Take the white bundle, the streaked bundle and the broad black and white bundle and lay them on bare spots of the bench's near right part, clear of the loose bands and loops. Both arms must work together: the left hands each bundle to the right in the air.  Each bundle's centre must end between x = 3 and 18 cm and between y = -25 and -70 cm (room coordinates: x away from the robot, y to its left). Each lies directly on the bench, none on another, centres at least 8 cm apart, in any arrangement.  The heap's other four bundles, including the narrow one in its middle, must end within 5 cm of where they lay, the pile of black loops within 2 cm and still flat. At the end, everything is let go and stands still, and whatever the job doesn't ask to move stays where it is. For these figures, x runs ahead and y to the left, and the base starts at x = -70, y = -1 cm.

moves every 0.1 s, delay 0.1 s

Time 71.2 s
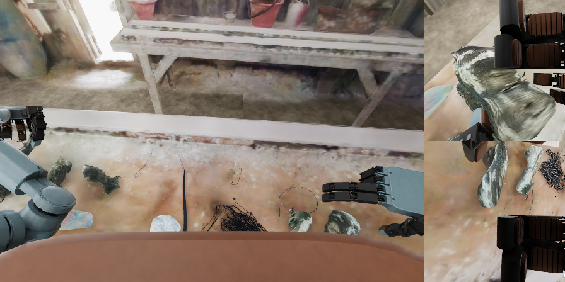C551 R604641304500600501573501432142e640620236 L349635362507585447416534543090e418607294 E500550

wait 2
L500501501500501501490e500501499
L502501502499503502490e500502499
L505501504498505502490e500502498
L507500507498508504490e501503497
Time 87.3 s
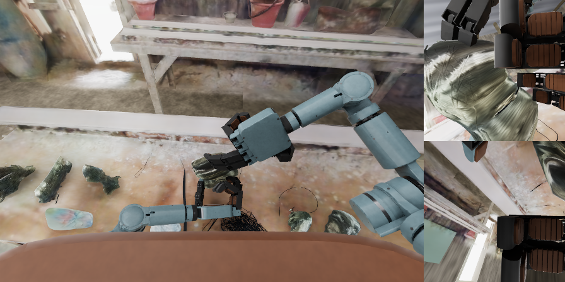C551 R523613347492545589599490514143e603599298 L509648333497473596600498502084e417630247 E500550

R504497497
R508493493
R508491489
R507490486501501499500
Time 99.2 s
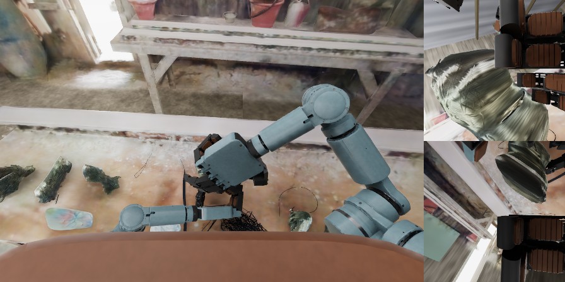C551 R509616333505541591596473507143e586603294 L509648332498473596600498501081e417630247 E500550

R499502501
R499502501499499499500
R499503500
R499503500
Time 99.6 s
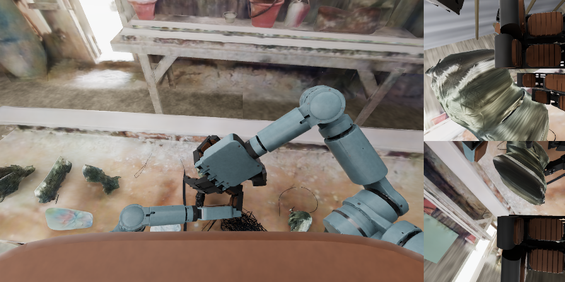C551 R509618333505542591596472508143e586603294 L509648332498473596600498501081e417630247 E500550

R499503501
R499502501
R499502500
R499502500499499500500
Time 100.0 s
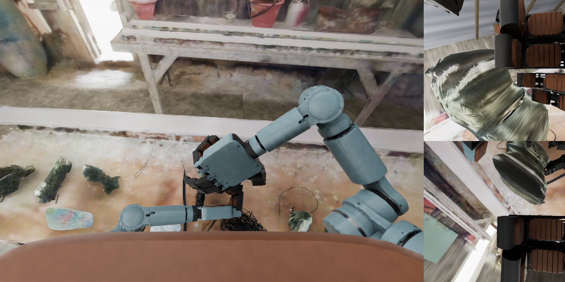C551 R508618333505542591596472508143e585603294 L509648332498473596600498501081e417630247 E500550

R499503501
R499503501
R499502500
R499502500
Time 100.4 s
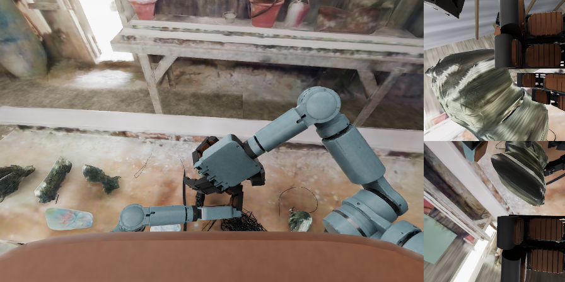C551 R508619334504543590596472509143e585603294 L509648332498473596600498501081e417630247 E500550

R499503501499499500500
R499503501
R499502500
R499502500
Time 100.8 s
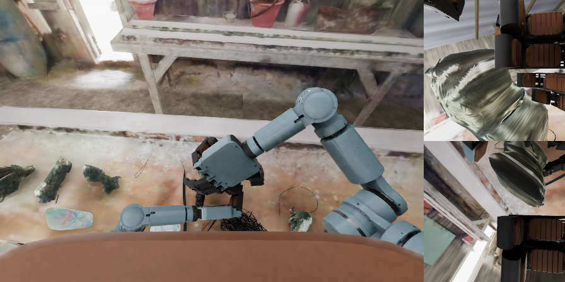C551 R508621334503544590595472510143e585603294 L509648332498473596600498501081e417630247 E500550

R499503500
R499503500499499500500
R499502501
R499502501
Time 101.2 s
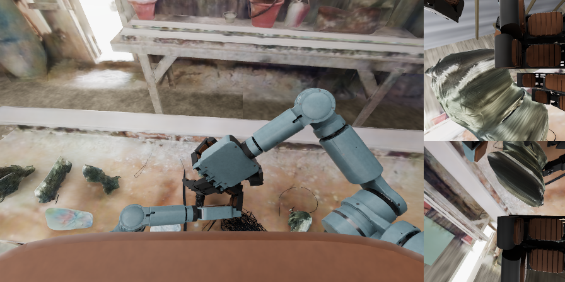C551 R507622334503544590595472511143e585603294 L509648332498473596600498501081e417630247 E500550

R499502501
R499503501
R499503501
R499502501
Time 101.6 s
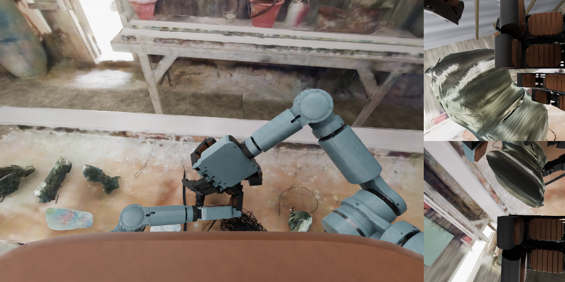C551 R507622334502544590595472511143e584603294 L509648332498473596600498501081e417630247 E500550

R499502500
R499502500
R498502501
R498502501
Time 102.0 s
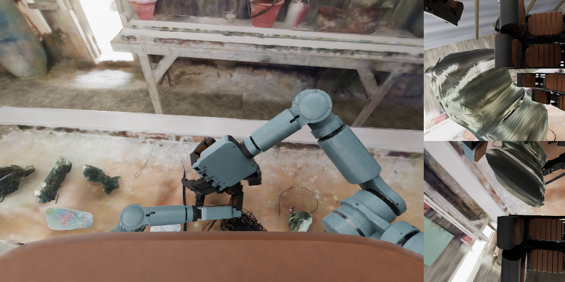C551 R506622335502545589595473511143e584603294 L509648332498473596600498501081e417630247 E500550

R499503501
R499503501
R499502501
R499502501
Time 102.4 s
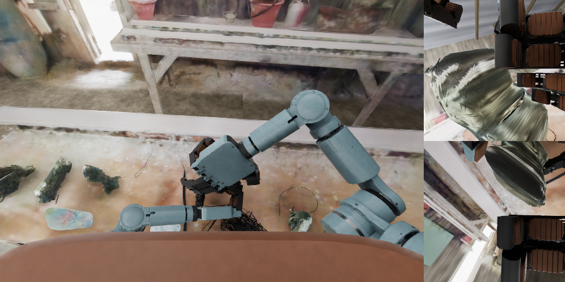C551 R506623335502544590596473511143e584603294 L509648332498473596600498501081e417630247 E500550

R499502501
R499503501
R499503501
R499502500
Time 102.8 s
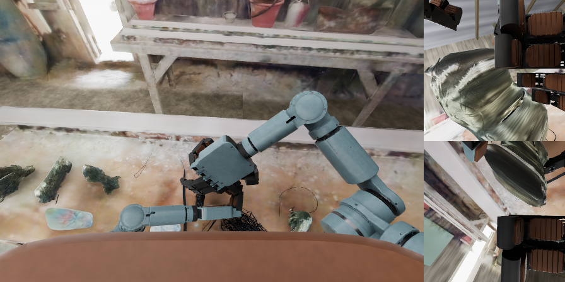C551 R505624336502544590596473511143e584603294 L509648332498473596600498501081e417630247 E500550

R499502500
R499502501
R499503501
R499503501
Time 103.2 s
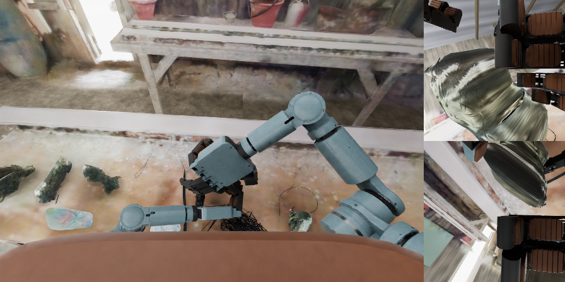C551 R505625336502544590596473511143e583603294 L509648332498473596600498501081e417630247 E500550

R499502501
R499502501
R499503501
R499503501
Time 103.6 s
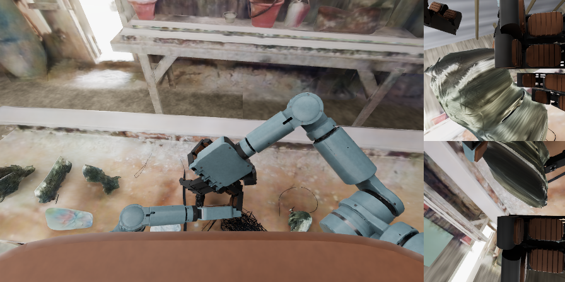C551 R504625336502544590596473511143e583603294 L509648332498473596600498501081e417630247 E500550

R498502500
R499502500
R499502501
R499503501
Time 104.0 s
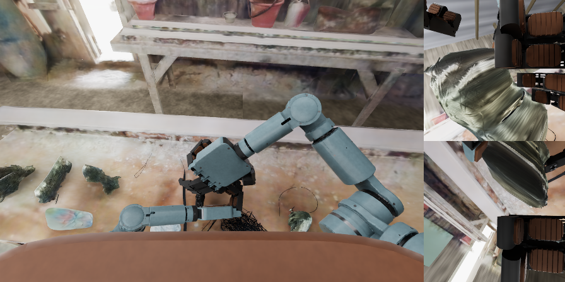C551 R504626337502544590596473511143e583603294 L509648332498473596600498501081e417630247 E500550

R499502501
R499502501e504499502
R499503501e504499502
R500503501
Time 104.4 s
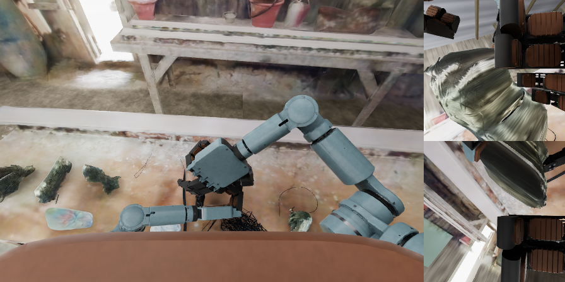C551 R503628337502545589595473511143e583603294 L509648332498473596600498501081e417630247 E500550

R499502501
R498502501
R499503501
R499503501
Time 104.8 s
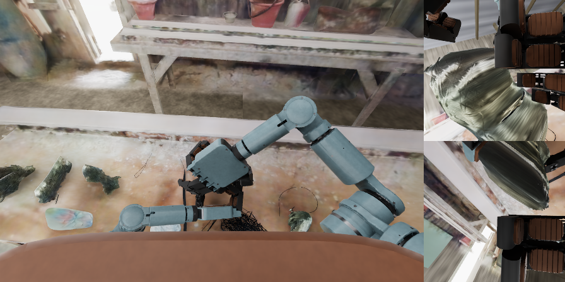C551 R503629337502545589595472511143e583603294 L509648332498473596600498501081e417630247 E500550

R499502500
R499502500
R499503501
R499503501
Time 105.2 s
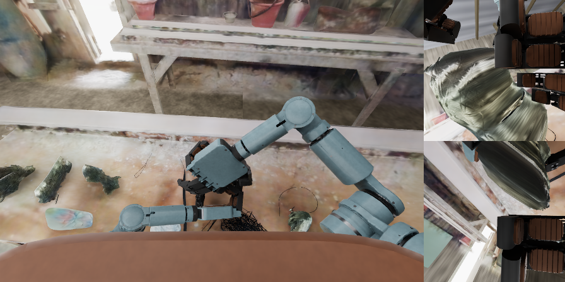C551 R502629338502545589596473511143e583603294 L509648332498473596600498501081e417630247 E500550

R499502501
R499502501
R498502501
R498502501
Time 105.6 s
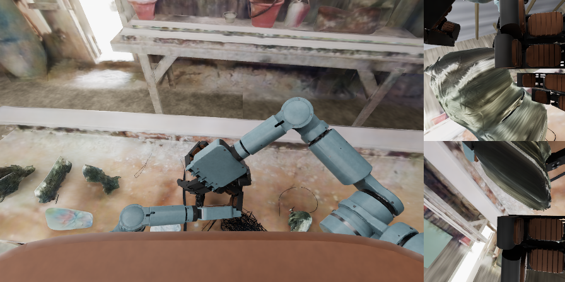C551 R502630338502545589596473511143e583603294 L509648332498473596600498501081e417630247 E500550

R499502501
R499503500
R499503500
R499502501
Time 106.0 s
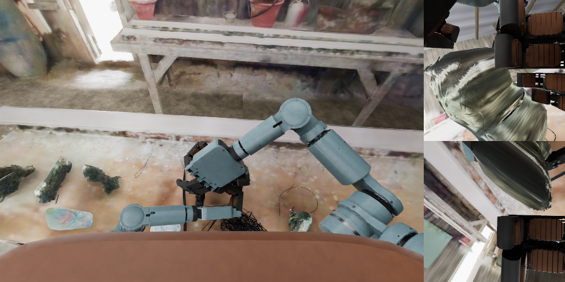C551 R501630338502545589596473511143e582602294 L509648332498473596600498501081e417630247 E500550

R499502501
R499502501
R499502501
R499503501
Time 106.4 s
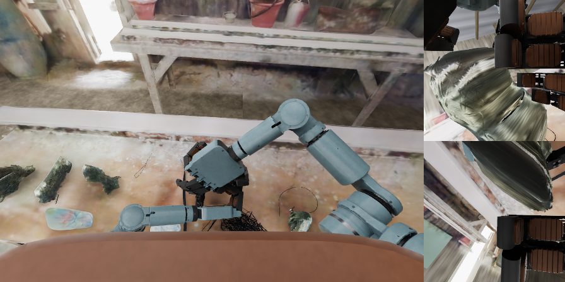C551 R501631339502545589596473511143e582602293 L509648332498473596600498501081e417630247 E500550

R499502500
hold
hold
hold
R500500500500500500460
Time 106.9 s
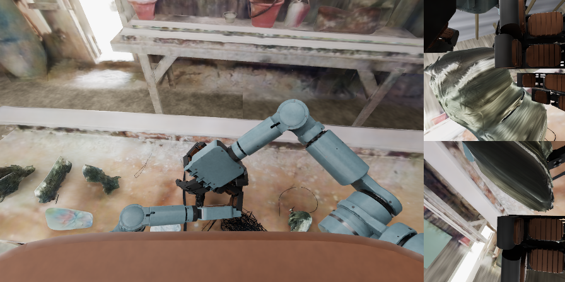C551 R501632339502545589596473511143e582602293 L509648332498473596600498501081e417630247 E500550

R500500500500500500460
R500501500500500500460
R500501500500500500460
R500500500500500500460
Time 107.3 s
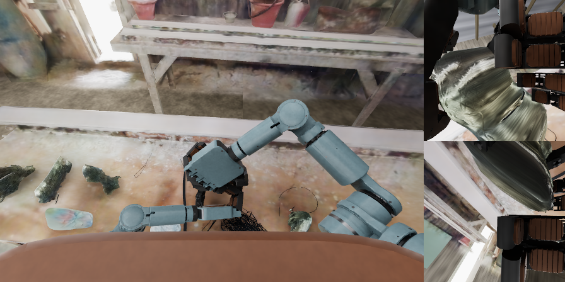C551 R500632338502545589596473512064e582602293 L509648332499472596600498501081e417630247 E500550

R500500500500500500460
R500501500500500500460
R500501500500500500460
R500500500500500500460
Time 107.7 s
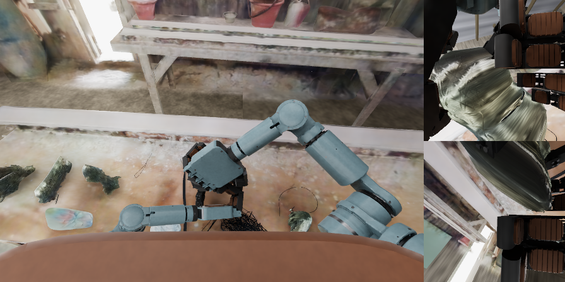C551 R500632338502545589596473512055e582603293 L509648332499472596600498501081e417630247 E500550

hold
hold
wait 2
L500500500500500500540
L500500500500500500540
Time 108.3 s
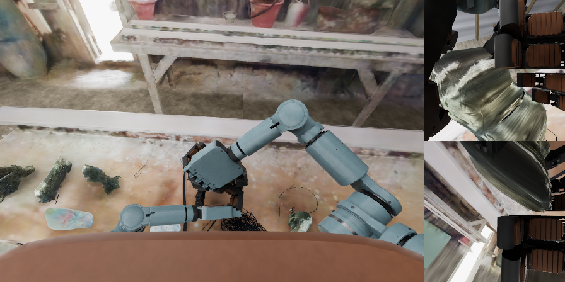C551 R500632338502545589596473511055e582603293 L509648332498472596600498501091e417630247 E500550

L500500500500500500522
R500500501501500500460
R500500500500500500460
R500501500500500500460
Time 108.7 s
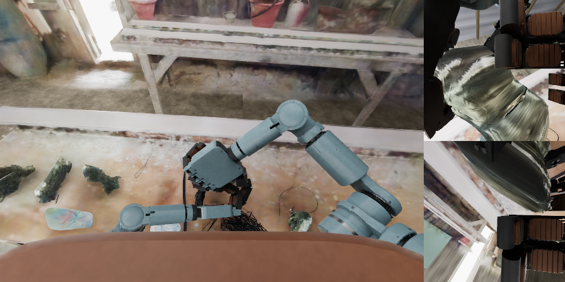C551 R500632338502545589596473511053e582603293 L509648333497473596600498502113e417630245 E500550

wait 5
L500504488e497502490
L499508460e490504467
L498507439e485503450
R500500500500500500461 L499504449e487500459
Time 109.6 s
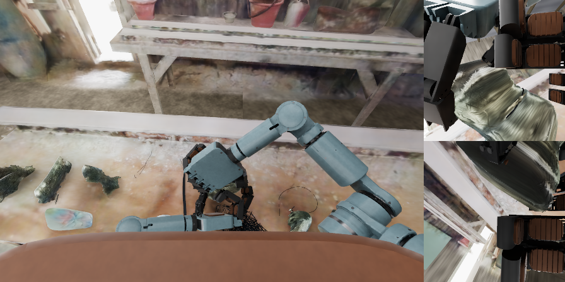C551 R500633338503546589595472512037e581603293 L508648319497471596600497503116e415630238 E500550

R500500500500500500470 L500503478e495500483
R500500501500500500475 L500502495
R500500501500500500486
hold
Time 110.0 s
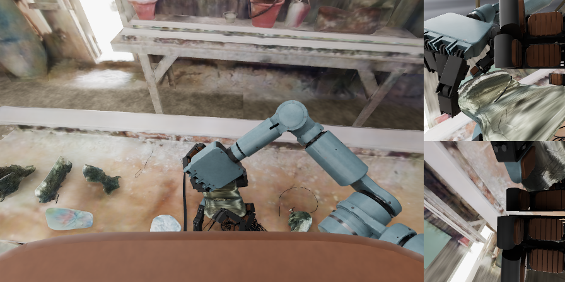C551 R500632338502545589595472512005e581603293 L509649313497472596600497502113e413630230 E500550

hold
hold
L500500501500500500467
L500500502500500500467
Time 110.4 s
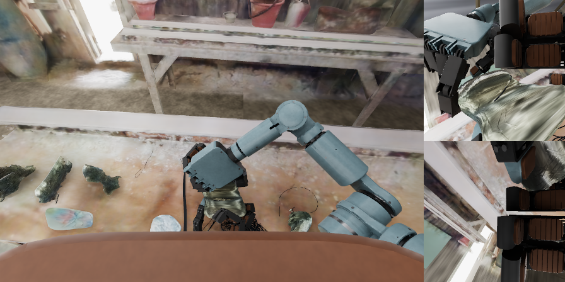C551 R500632338502545589595472512005e581603293 L508649313497472596600497502097e413630231 E500550

L500500502500500500494
L500499502
L500499503
L500500503
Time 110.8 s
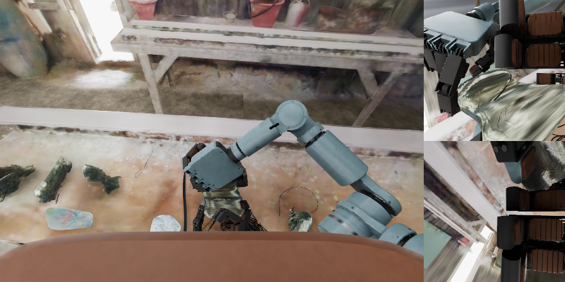C551 R500632338502545589595472512005e581603293 L509649313498473596600498502093e413630231 E500550

L500500502500500500460
L500500500500500500460
L500500500500500500460
hold
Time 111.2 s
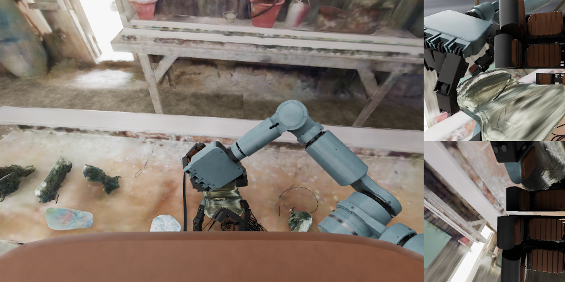C551 R500632338502545589595472512005e581603293 L509649313498473596600498502092e413631231 E500550

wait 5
R500500500500500500540
R500500500500500500540
R500500500500500500540
R500500500500500500540
R500500500500500500540
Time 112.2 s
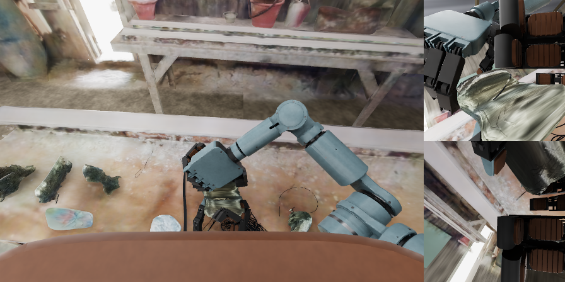C551 R500632338502545590595473512080e581602293 L509649313498473596600498502092e413631231 E500550

R500501500500500500540
R500501500500500500540
R500500500500500500531
R500500500500500500515
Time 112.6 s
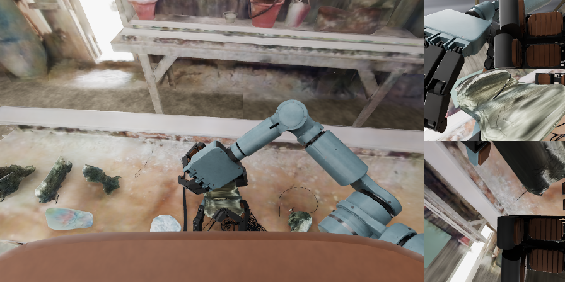C551 R500632338502544590595472512139e581602293 L509649313498473596600498502091e413631231 E500550

R500501500500500500505
hold
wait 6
R501500499499500501500
R501500498498501501500
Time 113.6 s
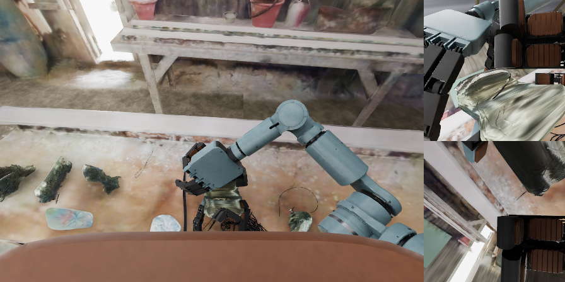C551 R500632339502545589596473511142e582602293 L509649313498473596600498502091e413631231 E500550

R502501498497501500500
R502501498
R501500499497501500500
R501500498497501501500
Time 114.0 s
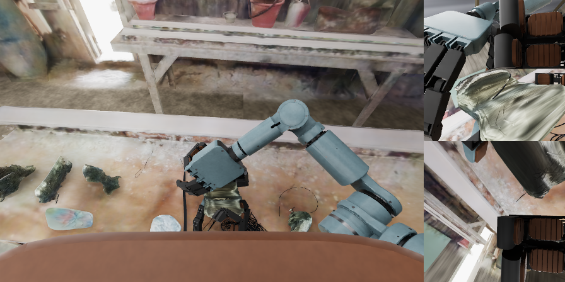C551 R501632338504548587596473511142e582602293 L509649313498473596600498502091e413631231 E500550

R502500498498500501500
R502501498497500500500
R502501499497501501500
R501500498497501501500
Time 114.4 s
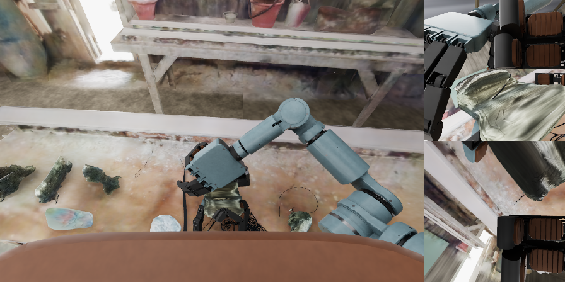C551 R502632337504551586596474511142e582602294 L509649313498473596600498502090e413631231 E500550

R501500498497500500500
R501501499498500500500
R502501499498501501500
R502500498497501501500
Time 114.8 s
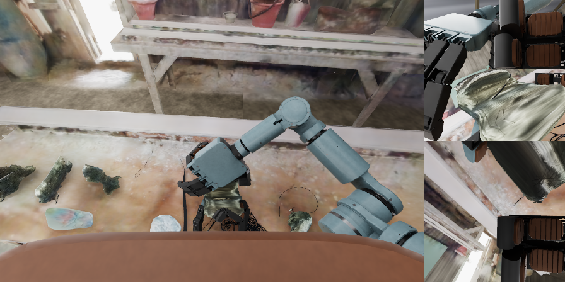C551 R502632337504554584596475511142e582602294 L509649313498473596600498502090e413631231 E500550

R501500498497501500500
R502500498497500500500
R502500498497500501500e505498503
R502501499497501501500
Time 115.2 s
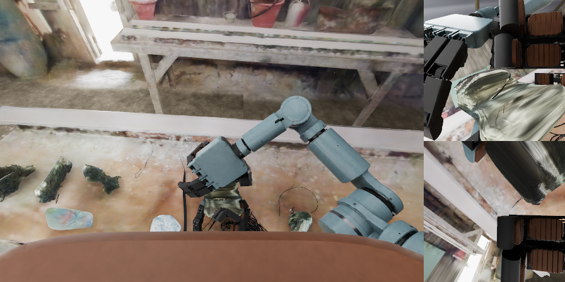C551 R503632336504559581596477512143e583602294 L509649313498473596600498502090e413631231 E500550

R502502499497501500500
R501500498
R502500498498500501500
R502501498497500501500
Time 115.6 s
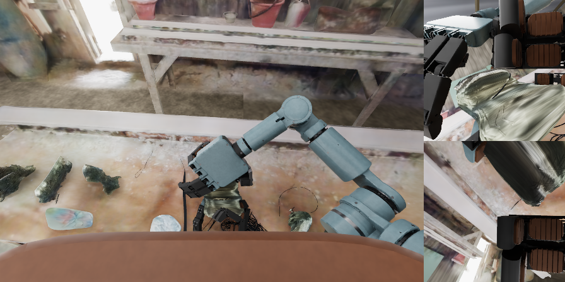C551 R504633335505561579597477512143e583601295 L509649313498473596600498502090e413631231 E500550

R502501499497501500500
R501500499497501500500
R500500499
R500502499498500501500
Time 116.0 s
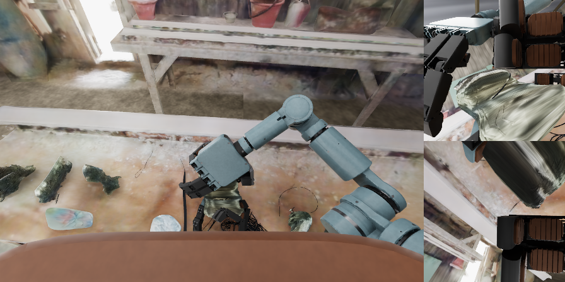C551 R504633335506564576597477511143e584601295 L509649313498473596600498502090e413631231 E500550

R500502498497501501500
R500502498497501500500
R500502499497500500500
R499502499497501501500
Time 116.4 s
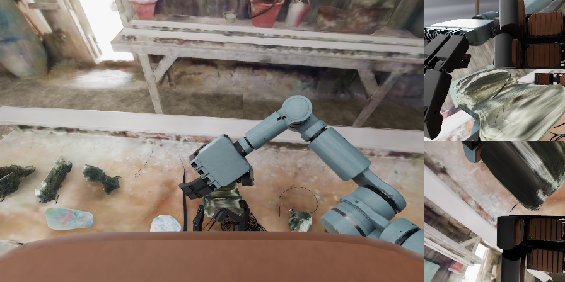C551 R505634334507568573597478511143e583601295 L509649313498473596600498502090e413631231 E500550

R499502499
R500502498498500501500
R500502498497500501500
R500502499497501500500
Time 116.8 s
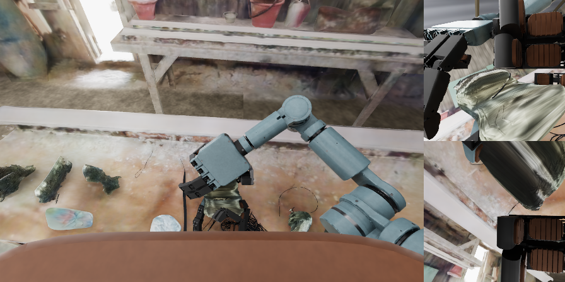C551 R504635334507570571597480511143e583601295 L509649313498473596600498502090e413631231 E500550

R500501499
R499501499498500501500
R499502499497500501500
R500503498497501500500
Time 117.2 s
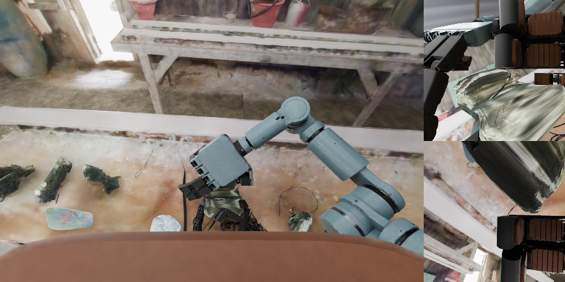C551 R504636333507573568597480511143e583601295 L509649313498473596600498502090e413631231 E500550

R500502498498501500500
R500502499498500501500
R499502499497500501500
R499502499497501500500
